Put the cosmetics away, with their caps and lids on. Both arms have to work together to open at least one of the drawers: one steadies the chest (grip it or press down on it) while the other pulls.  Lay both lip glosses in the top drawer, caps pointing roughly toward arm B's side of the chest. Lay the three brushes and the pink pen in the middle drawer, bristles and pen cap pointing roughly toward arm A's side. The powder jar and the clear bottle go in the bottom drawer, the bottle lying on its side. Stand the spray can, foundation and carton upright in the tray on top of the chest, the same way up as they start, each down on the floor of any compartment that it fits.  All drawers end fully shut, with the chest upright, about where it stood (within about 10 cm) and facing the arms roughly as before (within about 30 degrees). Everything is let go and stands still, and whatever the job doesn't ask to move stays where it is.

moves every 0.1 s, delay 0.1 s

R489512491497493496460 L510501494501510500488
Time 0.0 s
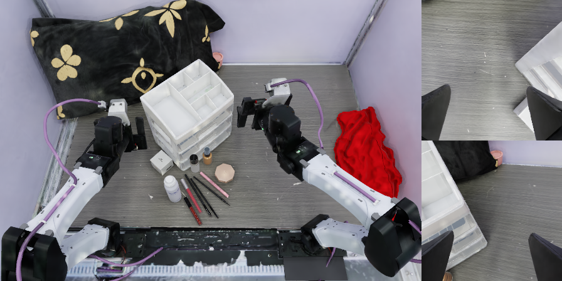C561 R531679388476520595597514521088 L431706378497553585600498504089

R477524483495486492460 L519502489502520499488
R463536474492478488465 L529504480504531499492
R451543467491472486492 L536502477506538500500
R443545462491467485495 L540500476508542499500
R440545459492464485500 L544498477509546499500
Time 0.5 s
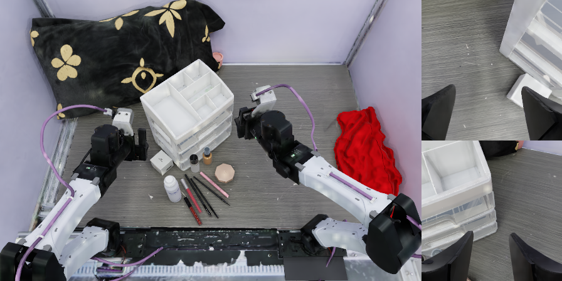C561 R522687382461530587592507538043 L438709371519552583598497480077

R440532463496465488500 L541495482511543498500
R442518469500467493500 L538492485514540498500
R456521478500475495500 L530502491512531498500
R468525486500482497500 L523512495509523498500
R478518494502489499500 L517515498506516499500
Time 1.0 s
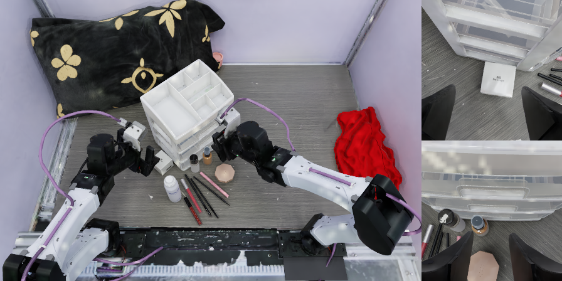C561 R503703370438544565573501569042 L450711365554545571581498441077

R485512497503494501500 L513513500504511499500
R489502498503496502500 L509504502505507499500
R491495500504497503500 L507497503506505499500
R492493501504497503500 L505492503506504499500
R492494500503497503500 L504492503505503499500
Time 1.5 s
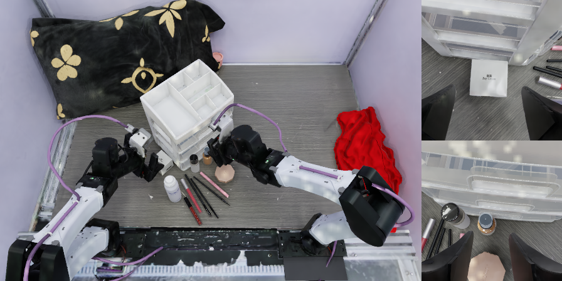C561 R500708369436547561569500573042 L453717364560546566575497434077

R493495500503498502500 L504493502504503499500
R494496500502498502500 L504493502504503499500
R495497499502498502500 L503494502504502499500
R496498499 L502495502503502499500
R497499499 L501498501
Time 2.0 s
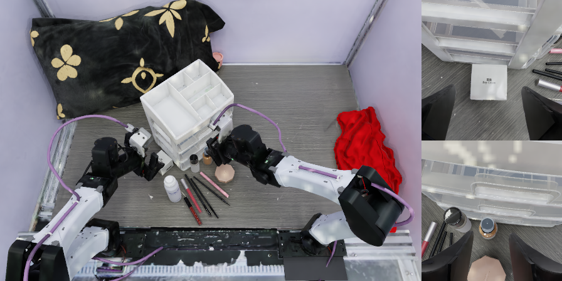C561 R499707369434544561568499574042 L453716365561543566574499432077

hold
L501502499
L500503499
L499503499
L499503499
L499502499
hold
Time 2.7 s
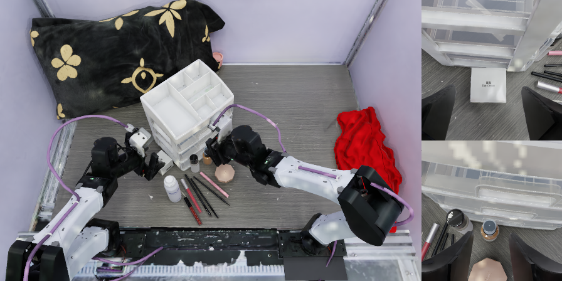C561 R498707369433543561567499574042 L454715365563542566573499431077

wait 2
R497512502 L501510502
R492523505 L502520504499502500500
R489531507 L504527507
R488530507 L506529509
R489518508502501502500 L506519512505501500500
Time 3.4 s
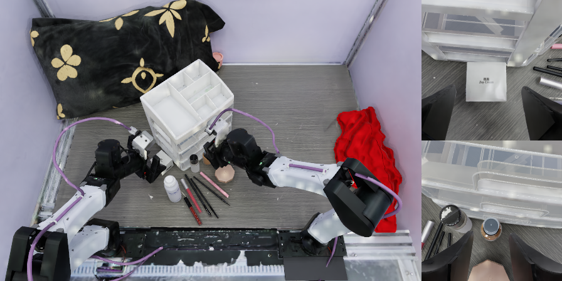C561 R497716369434547559567500575042 L454723364563546563572496431077

R489508510504501504500 L505508515508500500500
R491502510504502504500 L506498516509500499500
R493501508504502504500 L506497514508500499500
R496499506503502503500 L504498510506500499500
R498497505502502502500 L504499508505500500500
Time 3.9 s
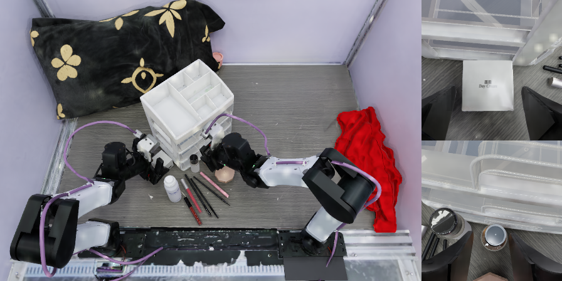C561 R494722371433546559566500575042 L456730367564545563571496430077

R499495504 L503498506504500500500
R500495504 L502496505504500500500
R500495504 L501496504503499500500
R500495504 L501497503
R500496504 L501498503
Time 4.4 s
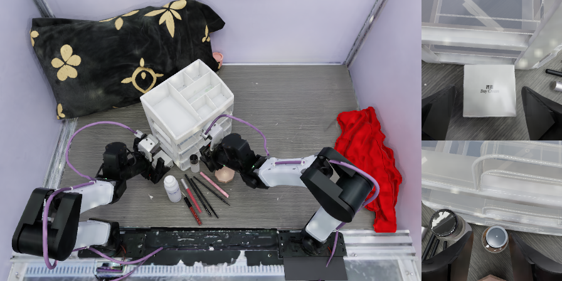C561 R493723371433545559566500575042 L456730368564543563571498430077

R500496504 L501498502
R500496503501501501460
R499497502501501501460
R499497502501500501471
R499497501500500501480
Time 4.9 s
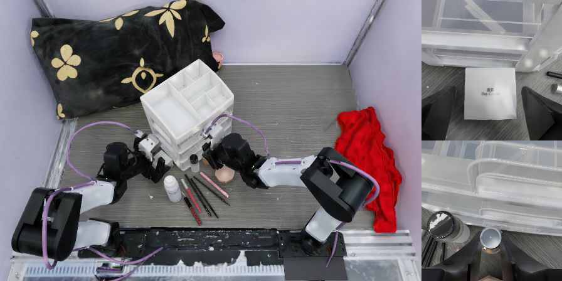C561 R494722371434545560567499574021 L456730368563543564571500430077

R499497501500500501480
R499497501500500501480
R499497501 L500500500500500499460
R499498501 L500500500500500499460
R499498501 L500500500500500500460
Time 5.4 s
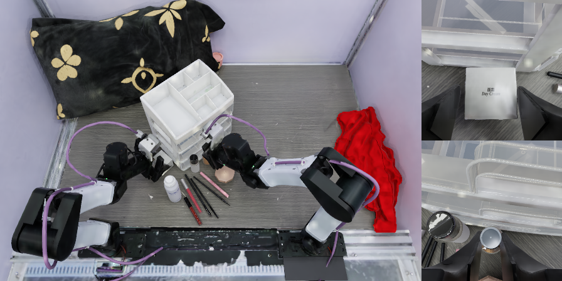C561 R494722371434545560567499574021 L456730368563543565572500430058

R499498501 L500500500500500500460
R499498501 L500500500500500500460
R499498501 L500500500500500500460
R499498501
R499498501
R499498501
R499498501
R499498501
R499498501
R499498501
hold
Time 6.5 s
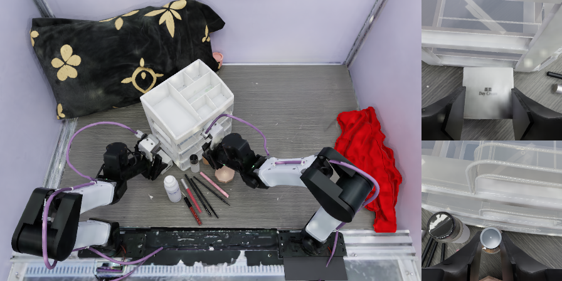C561 R494722371434544560567499574021 L456730368563542565572500430049

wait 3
R504485497
R507470493499500499490
R518469484498501497490
R526472476496502496490
R530476477494505493490
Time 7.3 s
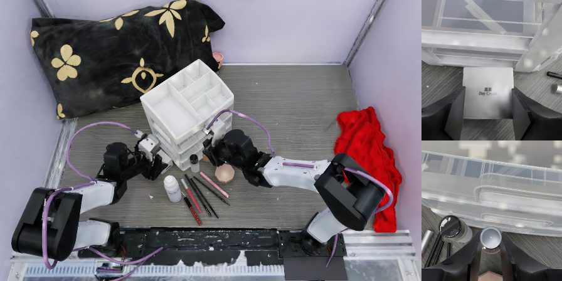C561 R495712370433542561567500574021 L456730368563542565572499430050

R531480480491508489490
R530469487490511487490
R528451493491513488490
R527443498492515488490
R527447499492516487490
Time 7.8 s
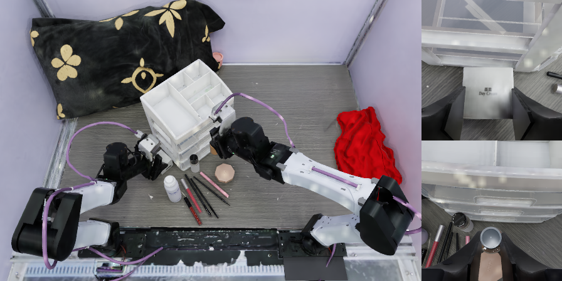C561 R501691368440545566574500567021 L456730368563542565572499430050

R523450503492516489490
R518451507494517490490
R509457516495517492490
R503461521497517494490
R494472528498516495490
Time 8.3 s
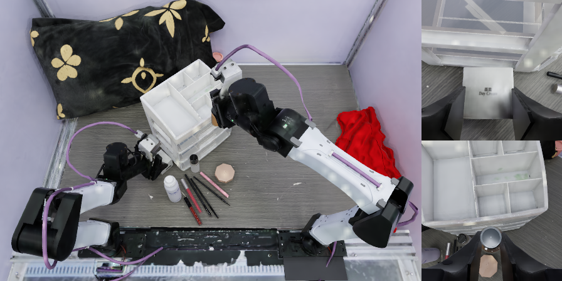C561 R503659375452544576585501553021 L456730368563542565572499430050

R488481533498516496490
R482492533499513497490
R479499532501511499490
R487519519499508496490
R495531509497505494490
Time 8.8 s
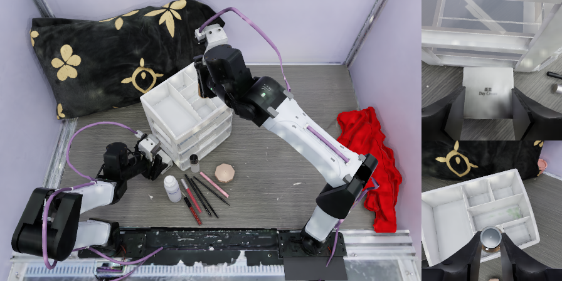C561 R494648388462541583591502541021 L456730368563542565572499430050

R500526502498504495490
R501520500498503496490
R502513500499502497490
R501508499500502498490
R501508499500502497490
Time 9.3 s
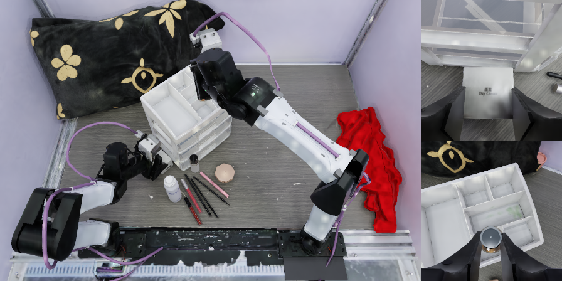C561 R493653390465543583592501539021 L456730368563542565572499430050

R501508499500502497490
R502508499500502497490
R502507499
R502505500
hold
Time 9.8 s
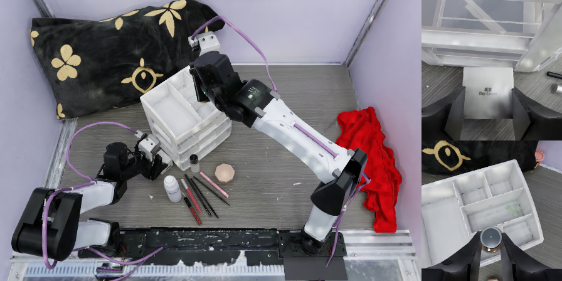C561 R494656390467544584593499537021 L456730368563542565572499430050

hold
R500498499
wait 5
R501507498500499501490
R501516496501499502490
R501525496
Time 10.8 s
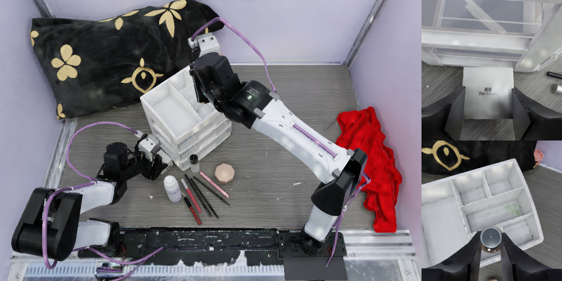C561 R494658390468544584593498536021 L456730368563542565572499430050

R499525498
R495519501502500503490
R493515503502500503490
R493510503502500503490
R495508504502500503490
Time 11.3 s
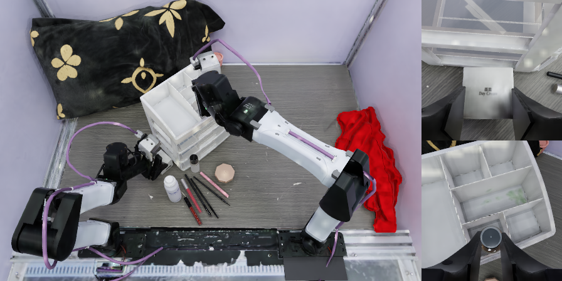C561 R494670388468546583593497537021 L456730368563542565572499430050

R497504503
R499500502
R499497501
R500497501
R501498500
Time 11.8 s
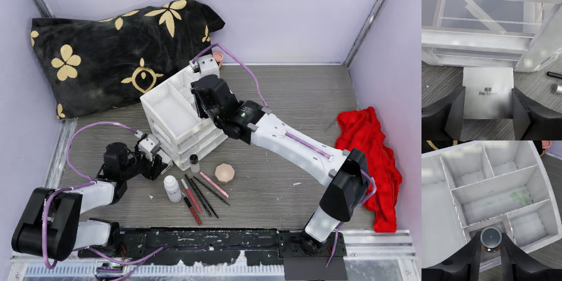C561 R493672389468545584593498537021 L456730368563542565572499430050

R501498500
R501498500
R501498500
R501498500
hold
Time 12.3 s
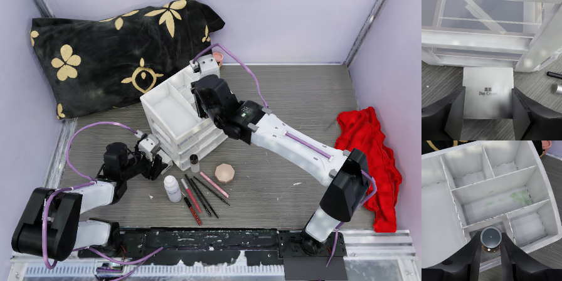C561 R493672389468544584593498537021 L456730368563542565572499430050

hold
hold
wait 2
R500501501500500500514 L499493496496500501490
R500500501500500500513 L498486491492500501490
R500500501500500500512 L500468490493503500490
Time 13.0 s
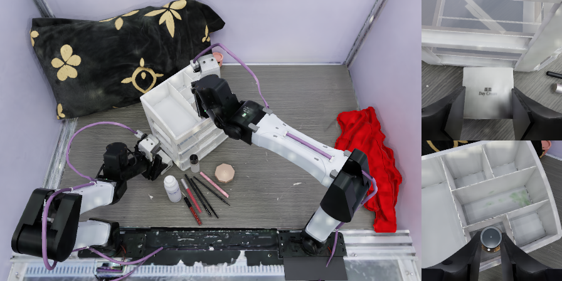C561 R493671389467544584593499537027 L456730368563543564572499430050

L503452493497505497490
R507496490497501497500 L498445487498506493490
R513489480496501495500 L492446476496507490490
R516478474496502496500 L484450471492503490490
R515466471497502499500 L483451470490500492490
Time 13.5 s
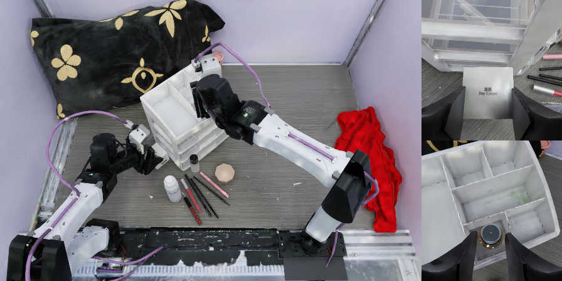C561 R495670387468545584593499536033 L454711365566540563570495429050

R516483470494506501500 L491446475487499498490
R519510470489509500500 L496444479484497503490
R524543468482513498540 L503434483485498508490
R526565466478516496540 L504432484487497511490
R530579461475518495540 L508433488491498512490
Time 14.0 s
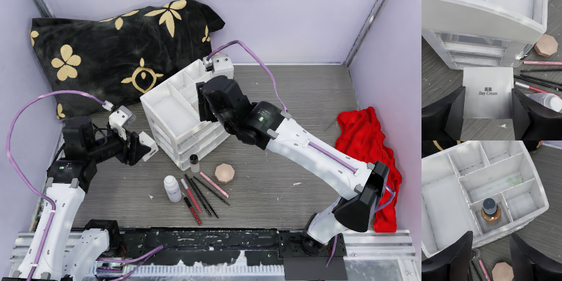C561 R500664377471548583595508530057 L452683360565543563572492431050

R532580458475519495514 L510434493495497511490
R533578456476520495509 L515440507501498508490
R534574456477521495500 L519445520506498505490
R529577457476521493500 L525462533506499503490
R526582458475521490500 L532472542504500501490
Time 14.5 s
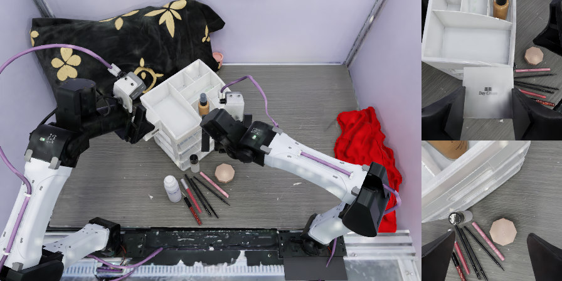C561 R509691363487570570599511507084 L460656362563547562570501428050

R514574473476521490500 L538485545500501501490
R504569486477521491500 L541490546499501500490
R500562493482517492500 L536492540501501499490
R500553496487514494500 L531494535503500497490
R504535497492509496500 L518503523502499498490
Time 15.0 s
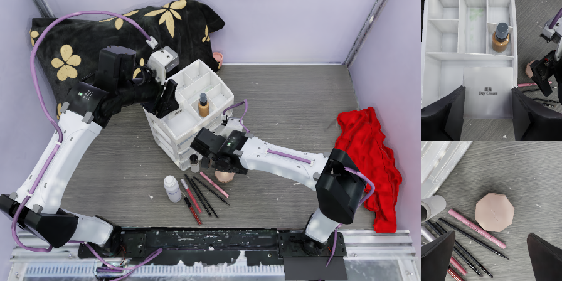C561 R510716356507585553598502483084 L475658378563555555566500425050

R507526497495506497500 L510511513501499498490
R509519496496503496500 L504506507502499498490
R510517494495502495500 L502503505502499498490
R510513495495501494500 L502494504503499497490
R510512494495501494500 L502488504504499497490
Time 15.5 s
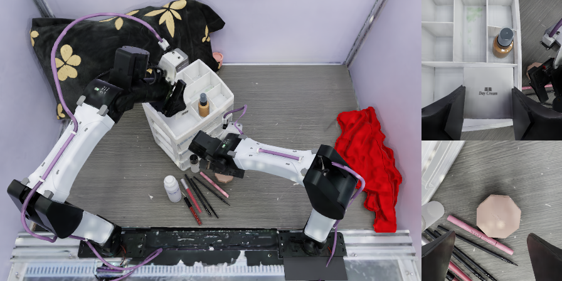C561 R509721357508585551597504477084 L478664381562557553566498425050

R511513494495500493500 L502489504504499497490
R511513494495500493500 L502490503504499497490
R511512494495500494500 L502490503504499497490
R510508494496500494500 L501492502503499498490
R509504495497500496500 L500494500
